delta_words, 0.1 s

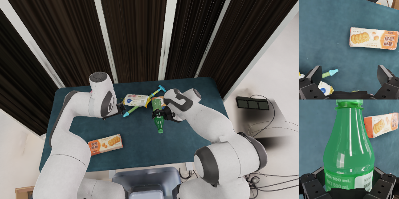R 53 1011 517, -63 77 -6, -77 -63 -9, 53. L -197 851 452, 0 100 0, -94 0 -35, 85. Camera 1212, 0 83 55, 100 -1 0

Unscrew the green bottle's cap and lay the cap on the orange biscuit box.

R left 9 up 11 near 16 tipnear 13 cw 13 tipleft 8 close 40 L right 0 close 1
